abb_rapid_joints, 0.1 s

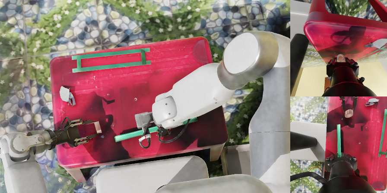R joints 34 83 -119 102 81 -29 1, 314 -41 36, -1 6 -100, 99 11 0, 18. L joints 68 -71 -41 -80 -166 17 -84, 345 178 35, 19 -81 -56, 98 18 8, 40. Camera 120 35 1357, 23 -3 -97, -14 -99 0
T_ROB_R: MoveAbsJ [34.0,82.8,-119.4,102.1,80.5,-28.5,1.1], vmax, fine, tool0;
T_ROB_R: g_MoveTo 17.6;
T_ROB_L: MoveAbsJ [68.2,-70.8,-41.4,-80.1,-166.5,17.2,-84.3], vmax, fine, tool0;
T_ROB_L: g_MoveTo 40.0;

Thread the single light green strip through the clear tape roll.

T_ROB_R: MoveAbsJ [34.7,81.4,-120.3,97.7,72.3,-26.4,-7.3], vmax, fine, tool0;
T_ROB_R: g_MoveTo 4.4;
T_ROB_L: MoveAbsJ [69.9,-74.7,-46.5,-79.7,-166.6,16.2,-87.0], vmax, fine, tool0;
T_ROB_L: g_MoveTo 29.5;
